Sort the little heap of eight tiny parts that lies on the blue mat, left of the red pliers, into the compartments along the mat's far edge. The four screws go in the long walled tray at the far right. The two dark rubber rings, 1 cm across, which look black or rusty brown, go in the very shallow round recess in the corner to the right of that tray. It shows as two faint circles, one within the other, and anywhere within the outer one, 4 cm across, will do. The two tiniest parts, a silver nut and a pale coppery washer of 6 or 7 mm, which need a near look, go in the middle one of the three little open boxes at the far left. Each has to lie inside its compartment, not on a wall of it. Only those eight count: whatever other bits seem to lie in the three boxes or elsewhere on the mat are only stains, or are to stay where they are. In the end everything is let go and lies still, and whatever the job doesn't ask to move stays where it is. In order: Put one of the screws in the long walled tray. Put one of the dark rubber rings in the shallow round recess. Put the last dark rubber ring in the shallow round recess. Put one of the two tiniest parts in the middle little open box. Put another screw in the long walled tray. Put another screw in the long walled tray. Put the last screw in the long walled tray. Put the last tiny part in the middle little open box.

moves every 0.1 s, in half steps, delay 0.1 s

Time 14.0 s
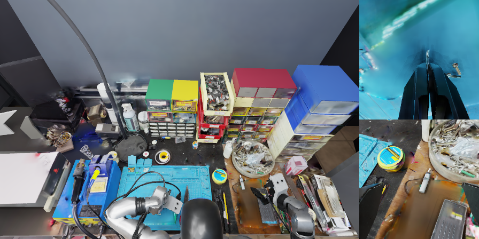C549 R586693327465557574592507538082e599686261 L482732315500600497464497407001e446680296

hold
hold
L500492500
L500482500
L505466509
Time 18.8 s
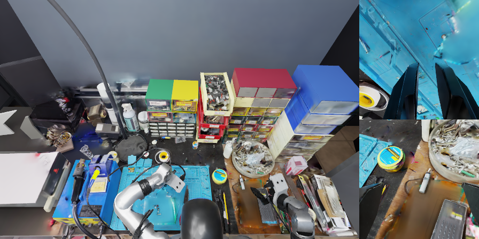C549 R586693327465557574592507538082e599686261 L485721337500600508441506420017e451675301

L461510381483558504500e452492414
L467524396483546504500
L474536413486536502500
L488538446490522503500
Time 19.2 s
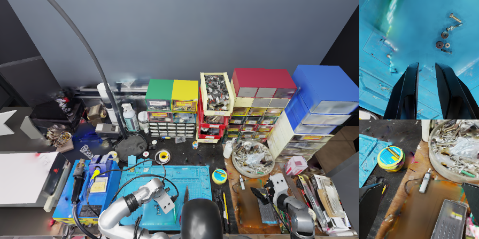C549 R586693327465557574592507538082e599686261 L478722319500600502421501438017e443674288

L492536469494512501500
L500526484496506499500
L500516488
L499508492
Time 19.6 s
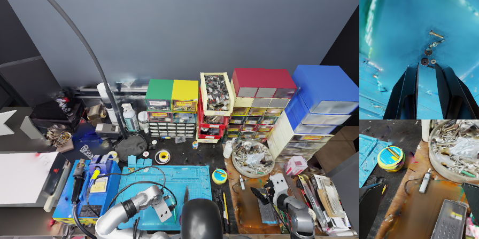C549 R586693327465557574592507538082e599686261 L477726315500600501417500444017e442674284

L499506492494500501500
L499506492494498501500
L499508490494498501500
L501506492
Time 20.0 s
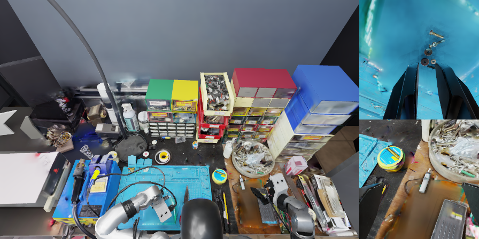C549 R586693327465557574592507538082e599686261 L477727314500600501417500444017e442674284

L501504496
hold
hold
hold
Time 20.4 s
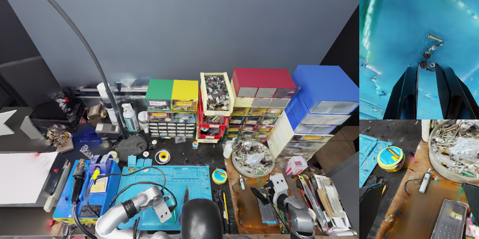C549 R586693327465557574592507538082e599686261 L477727314500600499417499444017e442675284

hold
L500504498
L500510498
L500512498
L502510500
L502510502
L500512502
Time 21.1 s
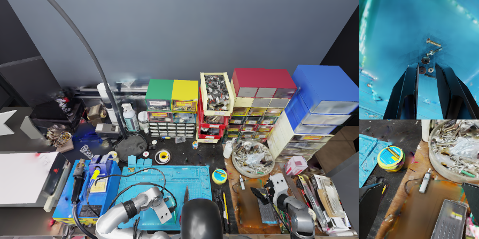C549 R586693327465557574592507538082e599686261 L477729313499600498417498444017e442675284

L500510502
L500508502
L500508502
L500508502
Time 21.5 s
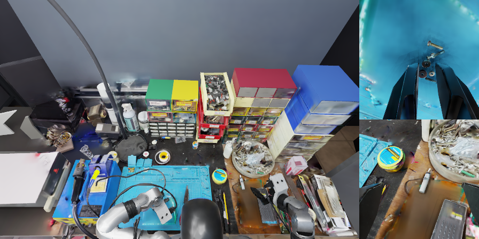C549 R586693327465557574592507538082e599686261 L477731313499600498417498444017e442675285

L500508502
L500506502
L500504502
hold
